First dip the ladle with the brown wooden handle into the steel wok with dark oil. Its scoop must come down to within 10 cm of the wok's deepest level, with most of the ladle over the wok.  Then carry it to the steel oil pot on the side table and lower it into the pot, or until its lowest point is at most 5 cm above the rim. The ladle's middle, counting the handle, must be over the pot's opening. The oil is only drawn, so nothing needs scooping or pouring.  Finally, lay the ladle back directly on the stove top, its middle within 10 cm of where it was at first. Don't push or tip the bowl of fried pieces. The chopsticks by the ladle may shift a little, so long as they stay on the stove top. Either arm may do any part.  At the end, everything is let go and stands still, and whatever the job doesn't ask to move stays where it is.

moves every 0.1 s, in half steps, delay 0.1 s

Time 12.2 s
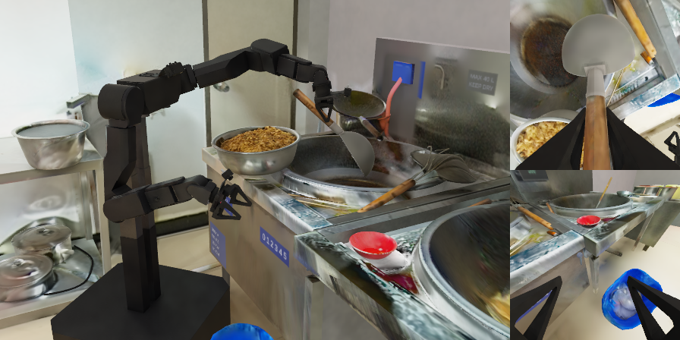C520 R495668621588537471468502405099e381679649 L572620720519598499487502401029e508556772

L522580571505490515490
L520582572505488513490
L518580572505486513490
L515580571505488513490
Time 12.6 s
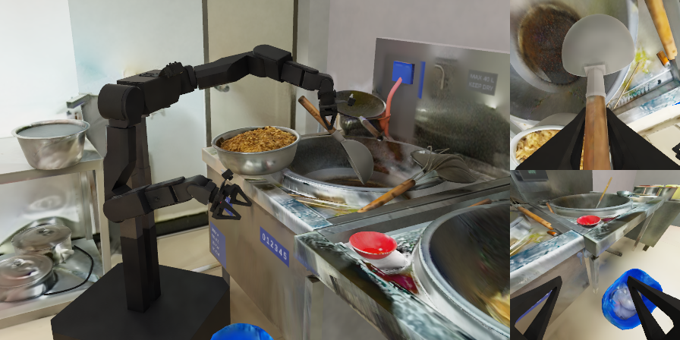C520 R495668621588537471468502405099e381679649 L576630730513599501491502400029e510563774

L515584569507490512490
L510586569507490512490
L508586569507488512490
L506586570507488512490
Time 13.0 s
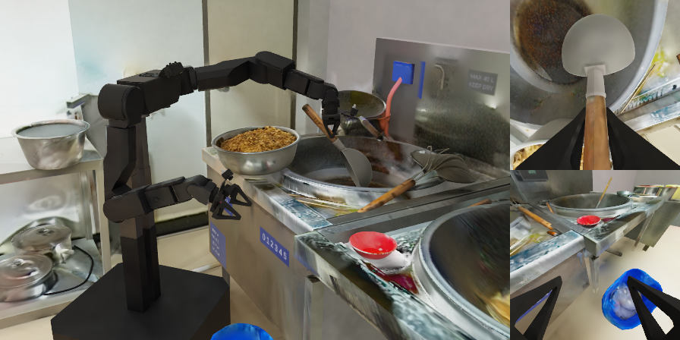C520 R495668621588537471468502405099e381679649 L579642738507600502495502400029e512570774

L505586571506486511490
L502586570508486510490
L499586568510488509490
L499588568509488507490
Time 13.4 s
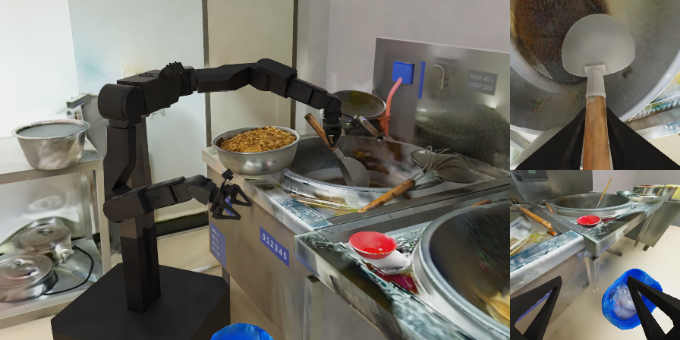C520 R495668621588537471468502405099e381679649 L581654747503600504501504400029e513577774

L500586564509488507490
L495582562510488509490
L494578560511488507490
L493554534508494505490
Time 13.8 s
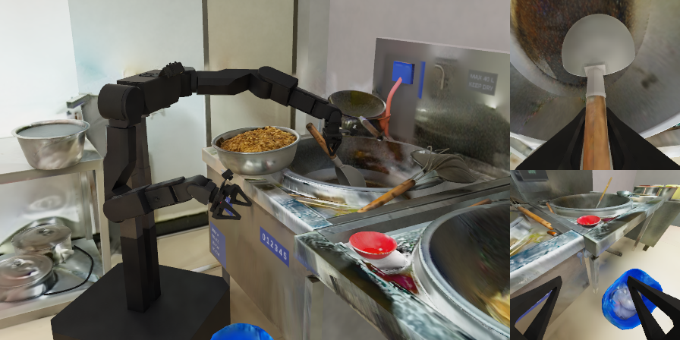C520 R495668621588537471468502405099e381679649 L582666757500600507508507401029e514585773

L489534517506500504490
L491506529501506502490e496504529
L491492550496510501490
L485470582492512501490
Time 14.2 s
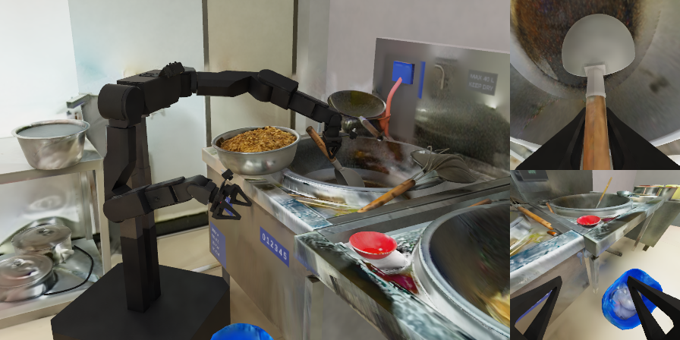C520 R495668621588537471468502405099e381679649 L582669760500600507506507400029e514587776

L483452606490512497490
L482436609489516493490
L476438596489518493490
L468444582493520492490
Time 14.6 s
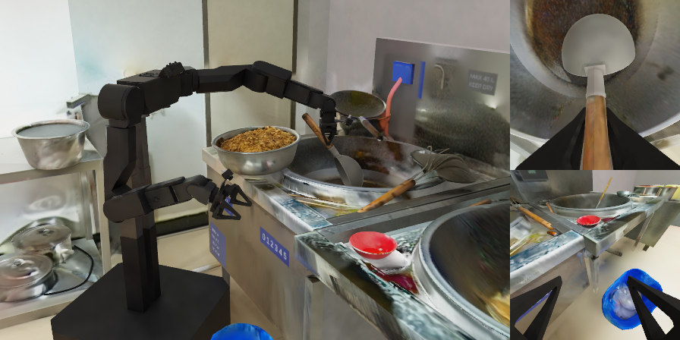C520 R495668621588537471468502405099e381679649 L580658778504600498497498400029e507580794

L468444576495522491490
L471440577498522490490
L473440584504518488490
L474440586508516486490
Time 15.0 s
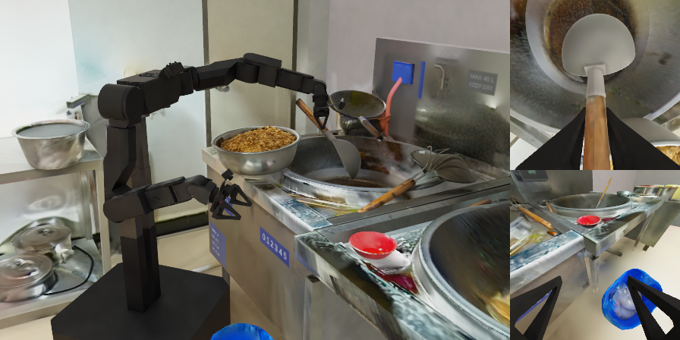C520 R495668621588537471468502405099e381679649 L577645794512599494482496402029e497574811

L472446587510516488490
L470450586514516491490
L470452586517514489490
L472462574514510493490
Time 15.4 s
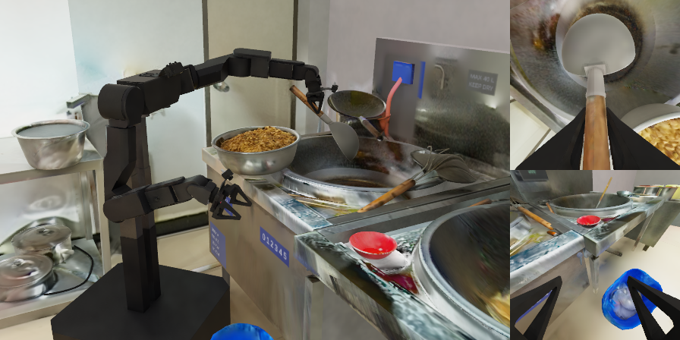C520 R495668621588537471468502405099e381679649 L573631811523597500471507405029e486570822

L473474559511508496490
L481496530508506499490
L489508506
L492514495
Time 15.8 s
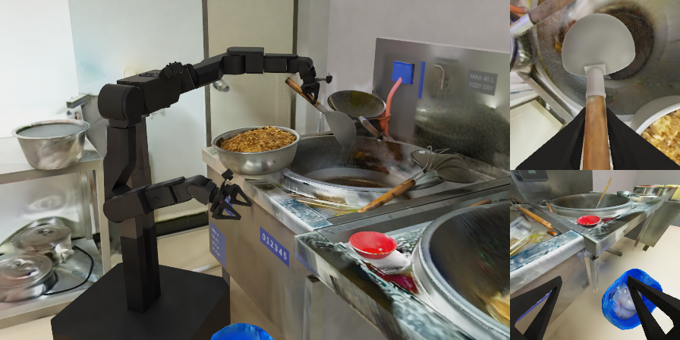C520 R495668621588537471468502405099e381679649 L571625821527596505469513406029e480569828

L492514495
L492514496
L492514496
L493510498
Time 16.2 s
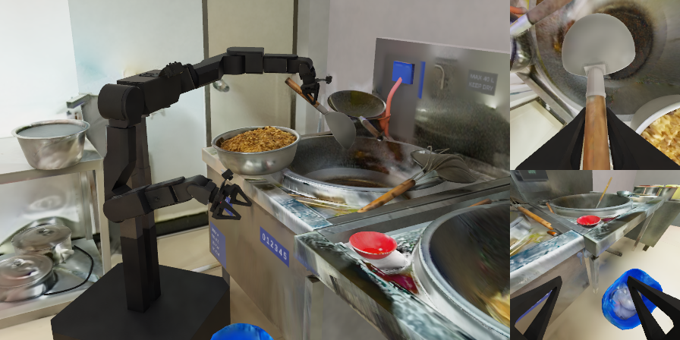C520 R495668621588537471468502405099e381679649 L570625821527596504468514406029e480569828

L496508499
L497506503
L498506505
L498506505
L498504505
L499504503
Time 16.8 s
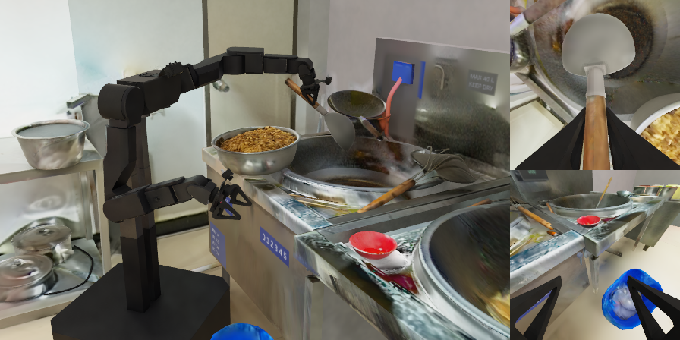C520 R495668621588537471468502405099e381679649 L570626820527596505467514407029e480569828

L499504503
hold
hold
hold
hold
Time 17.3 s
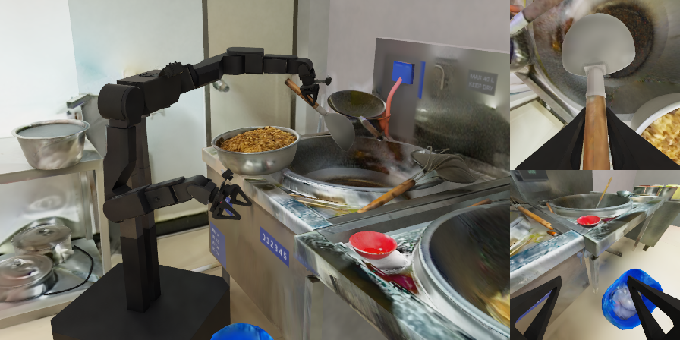C520 R495668621588537471468502405099e381679649 L570626820526596505467514407029e479569828

hold
L497484520507504495490
L491468539514506491490
L484440566515506484490
L481422575520510480490
L476420575520510480490
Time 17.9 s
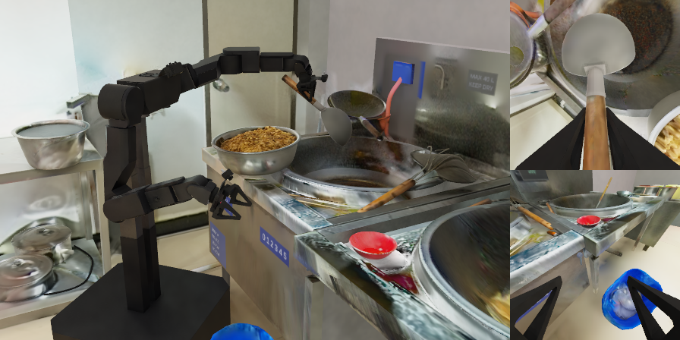C520 R495668621588537471468502405099e381679649 L567621832532593517462528412029e474570832

L474422569520512480490
L473418565522510479490
L475412565522508479490
L473412561523508481490
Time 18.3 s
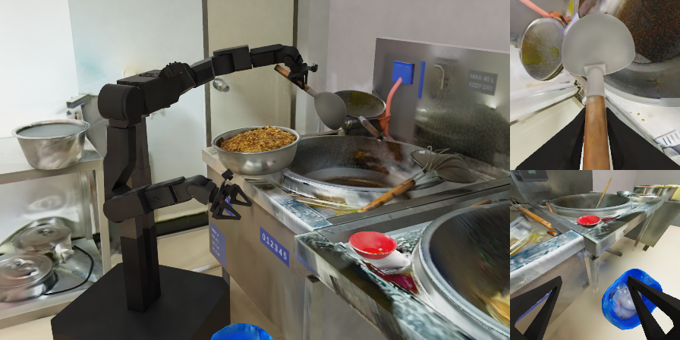C520 R495668621588537471468502405099e381679649 L560610850541585533460549423029e463572839

L471412562523504481490
L466412559521502482490
L463412561521502482490
L459412557524500483490
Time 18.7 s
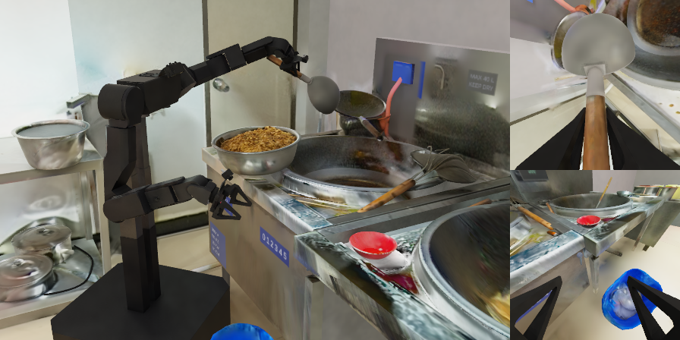C520 R495668621588537471468502405099e381679649 L552597865547574548461566436029e454577843

L457412556521496482490
L453412551522494484490
L449410548524494485490
L444410546524492485490
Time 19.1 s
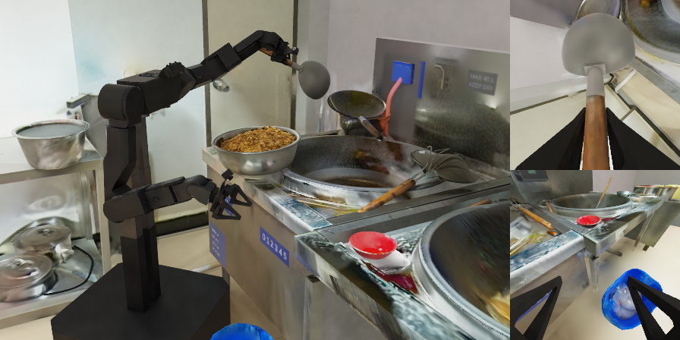C520 R495668621588537471468502405099e381679649 L541585880547561563467579448029e448583846

L441412543522490484490
L438412540524486485490
L434414535524484485490
L439422525520486486490
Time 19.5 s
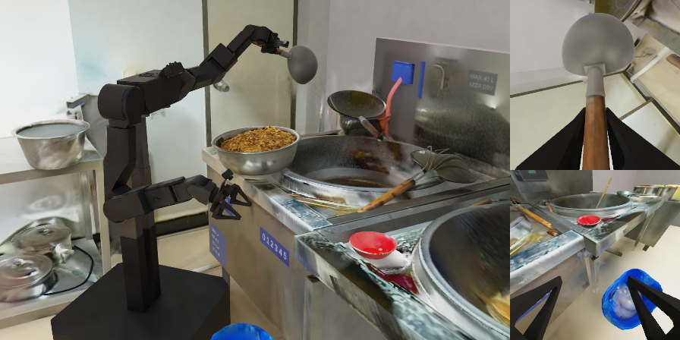C520 R495668621588537471468502405099e381679649 L528573893541547578474588460029e444588847

L445430518516488486490
L452434513517488488490
L447436513517488488490
L444436510517486488490
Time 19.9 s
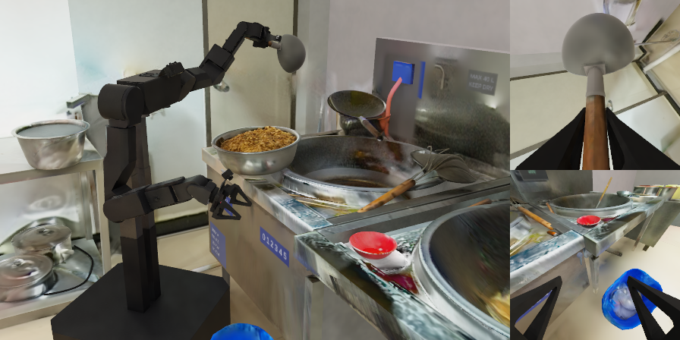C520 R495668621588537471468502405099e381679649 L516564899532537587481593468029e442591848

L442438511517484488490
L441438509515484488490
L438440506515484488490
L438440506517482488490
